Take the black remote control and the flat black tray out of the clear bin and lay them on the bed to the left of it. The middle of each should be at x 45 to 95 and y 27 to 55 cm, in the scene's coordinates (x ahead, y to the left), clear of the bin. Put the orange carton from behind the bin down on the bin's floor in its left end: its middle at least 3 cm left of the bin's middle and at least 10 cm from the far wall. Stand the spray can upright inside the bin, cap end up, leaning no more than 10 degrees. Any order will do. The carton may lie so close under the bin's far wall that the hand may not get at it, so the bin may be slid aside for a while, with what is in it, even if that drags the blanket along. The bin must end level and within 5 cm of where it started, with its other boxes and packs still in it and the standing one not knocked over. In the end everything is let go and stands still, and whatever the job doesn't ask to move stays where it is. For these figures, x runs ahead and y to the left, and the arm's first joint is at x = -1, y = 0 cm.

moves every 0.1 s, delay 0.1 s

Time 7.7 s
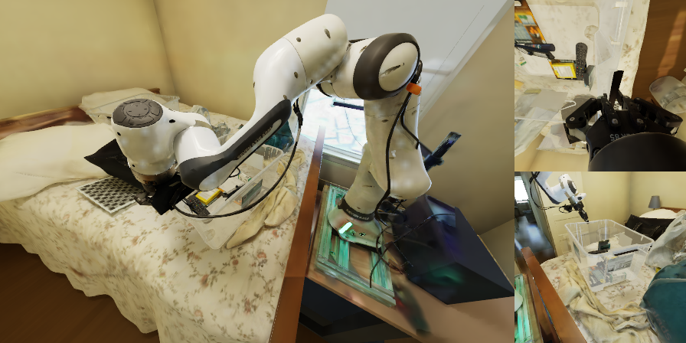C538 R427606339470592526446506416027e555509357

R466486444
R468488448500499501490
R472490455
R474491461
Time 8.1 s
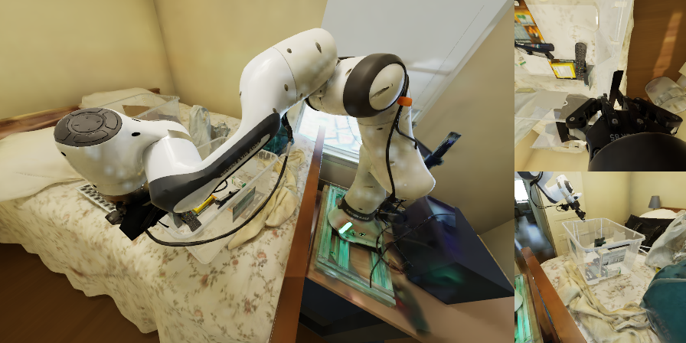C538 R421606324470592526447507415027e549517350

R478495469501500501490
R481499474
R484501479501500501490
R487501482501500500490
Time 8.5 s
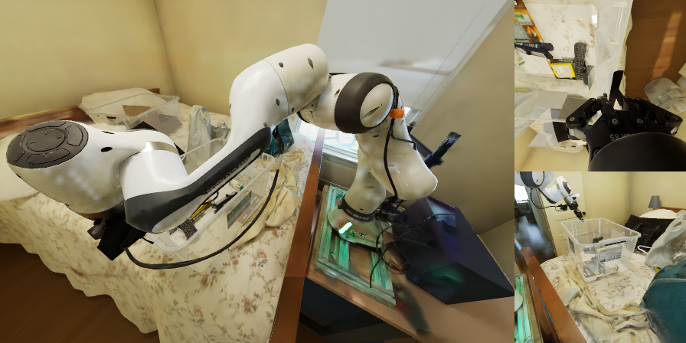C538 R417607318470591527447508415027e545523346

R490501484
R493501486
R495501487500499500535
R496501488500498500535
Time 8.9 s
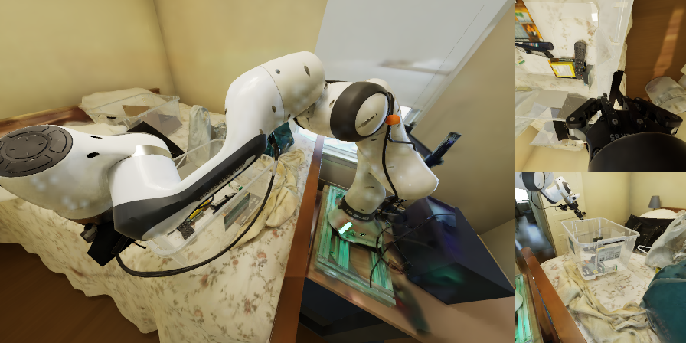C538 R415607317470591529446509416027e543526344

R497501488499498500535
R498501491500499500526
R498500496500499499518
R499499500500500499509
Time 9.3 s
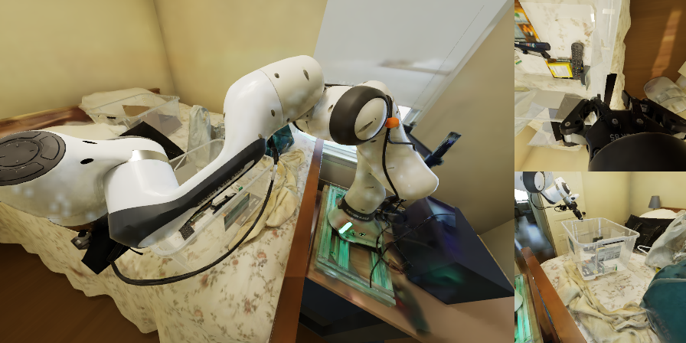C538 R414608313469591528447508416057e542528343

R500498503
R502498504
R504499503
R504499503
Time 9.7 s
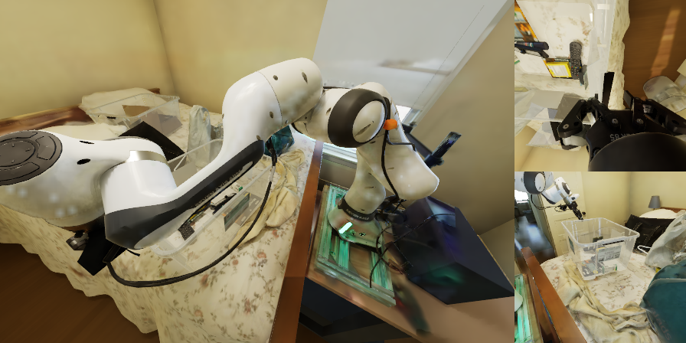C538 R413607313469591528447508416062e542529342

R504500502
R503500501
R502499500
R502499500
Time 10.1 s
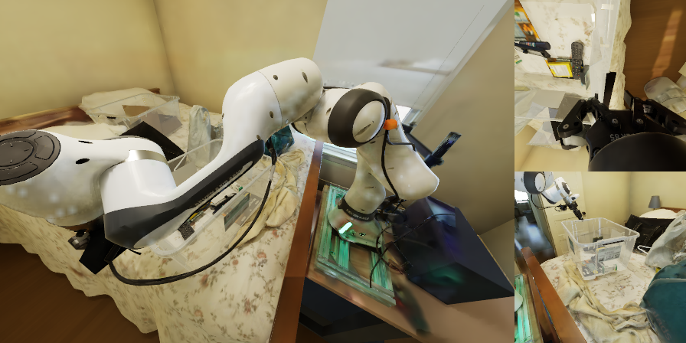C538 R413607313470591529447509416062e542529342

R502499500
hold
hold
hold
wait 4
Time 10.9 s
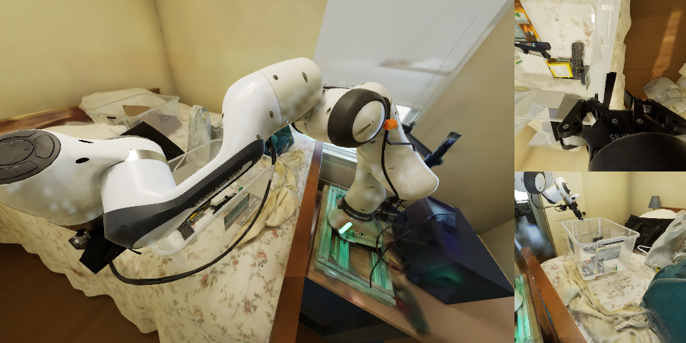C538 R413607314470591528447509416062e542529342

hold
hold
hold
hold
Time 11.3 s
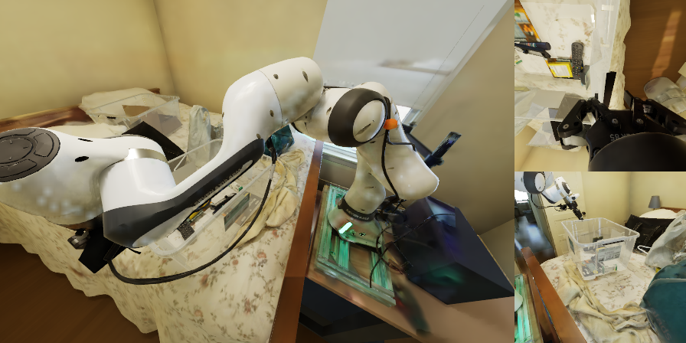C538 R413607313470591528447509416062e542528343

hold
R506494504
R510488508
R520469502
R529453495
R539452510498506501500
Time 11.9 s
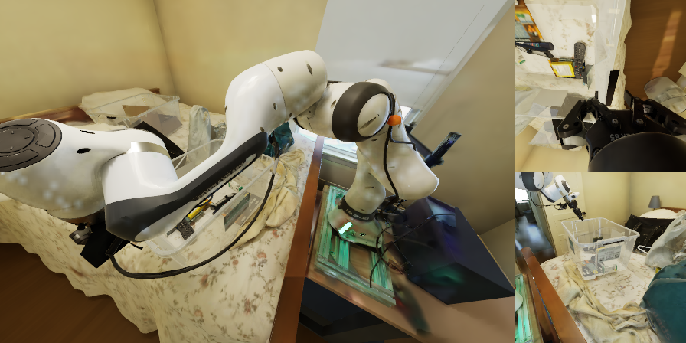C538 R415603315470591528447509416062e544524344

R546457529497513502500
R548474557495521504500
R547489576494527505500
R545499584492529506500
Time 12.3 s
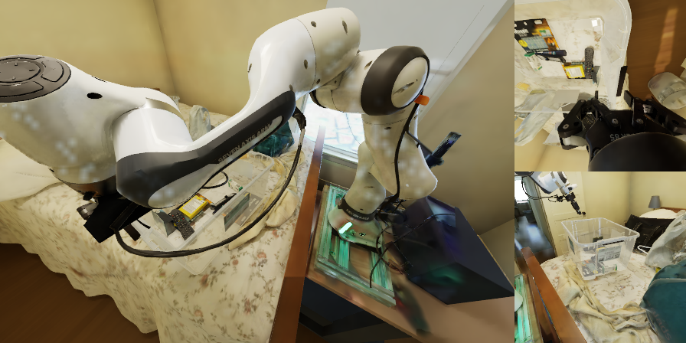C538 R426590322473592529438506422062e554512348

R542503585492530508500
R541503582491530509504
R541501579492529509500
R540499576492529509500
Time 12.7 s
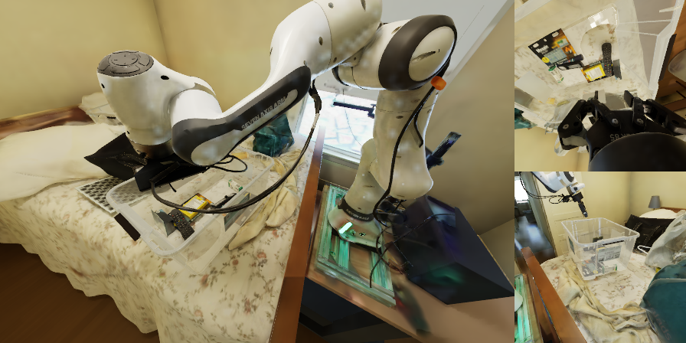C538 R438591350479593529418499443064e565501356

R539497574492529510500
R537497574492529510500
R535497574492529510500
R534497574492529510500
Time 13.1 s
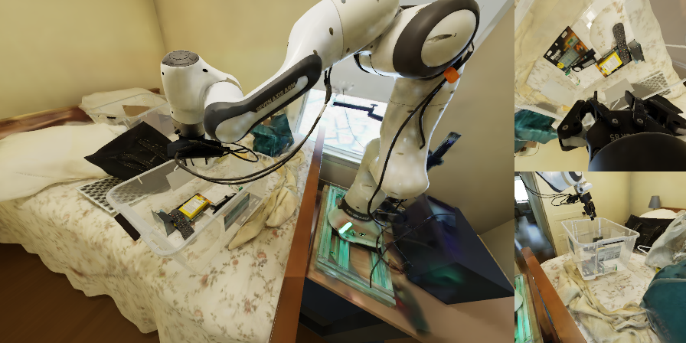C538 R450591376483594528405492470066e576495360

R532497574492529510500
R531497574492529510500
R529497574493529510500
R528497574493529510500
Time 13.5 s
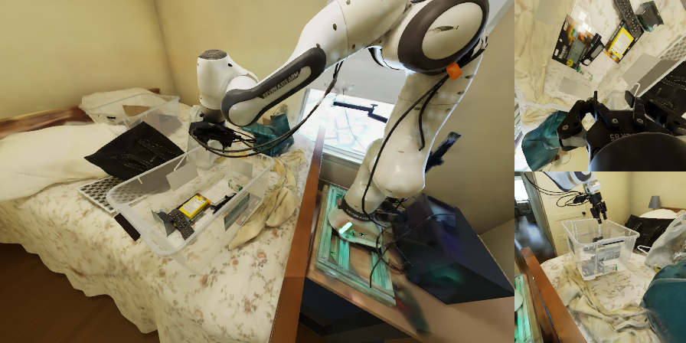C538 R462591401486596525401486499066e583492364

R526497574493529509500
R525497575493529509505
R524497577494530509505
R520499579494530509500
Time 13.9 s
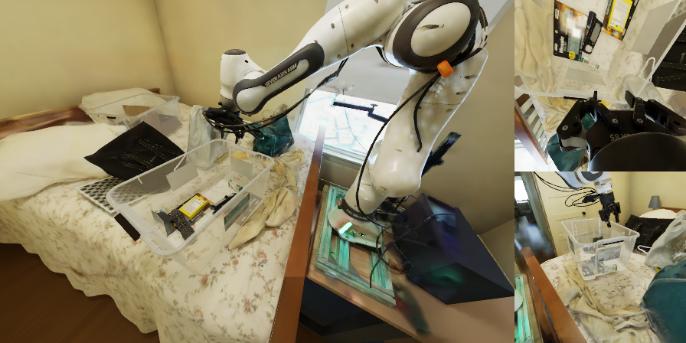C538 R474590425488597521406482529069e587491367

R517501581494530509500
R509505583494530509500
R502509588494530508500
R494516591494530507500
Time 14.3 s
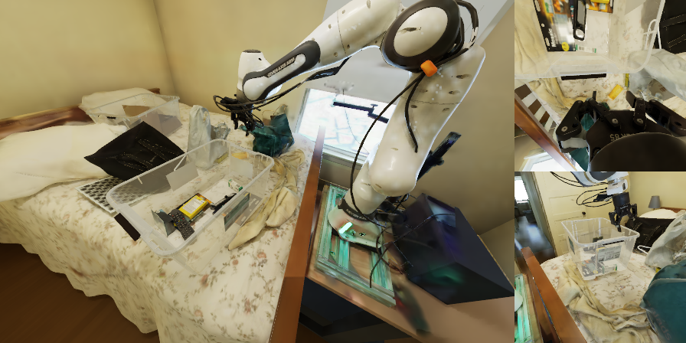C538 R485590448488598517420480556071e588492373

R489521594494530506500
R485526596494530505500
R483529596494530505500
R481529590494528504500
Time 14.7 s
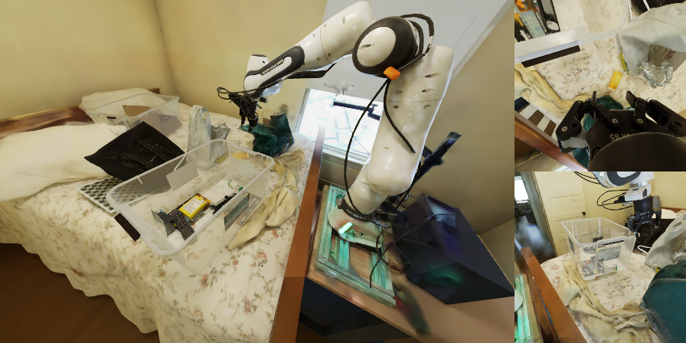C538 R489595473486598514441480578071e581498384

R481527585494526503500
R480522568495521502500
R480516553497516502500
R480510534499510501500
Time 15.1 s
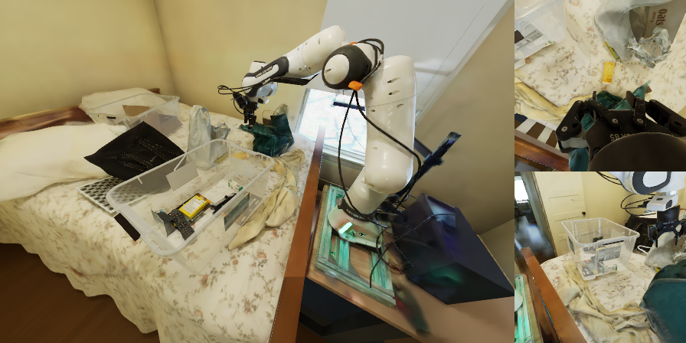C538 R489602494485598511462484591071e573508396

R482506520500506500500
R484503512500504500500
R486502508500503500500
R488502507501503500500
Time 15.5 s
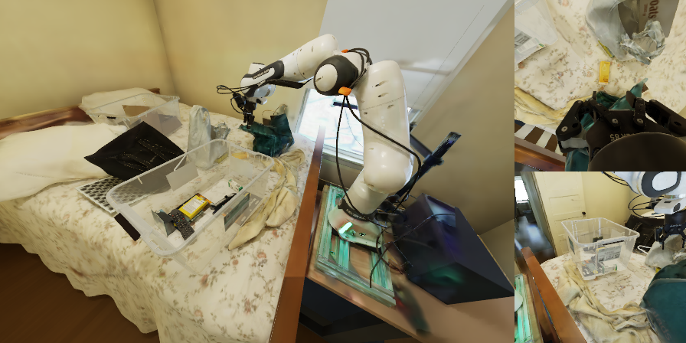C538 R487603499485598510466485593071e570513400

R489503507501503499500
R489503507
R491501506
R494498506
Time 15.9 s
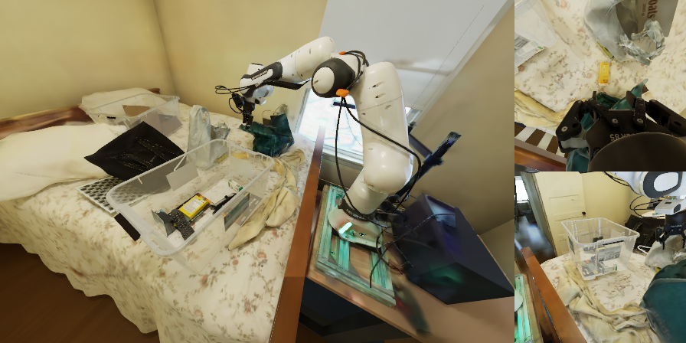C538 R485605500485598510468486594071e569515401

R498496504
R502496503
R504497501
R504498500
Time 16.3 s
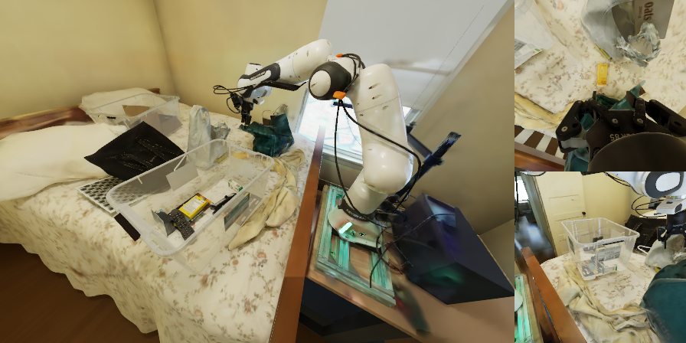C538 R483604501485598511468485594071e567517402

R503500499
R502500498
R502500498
R502500498
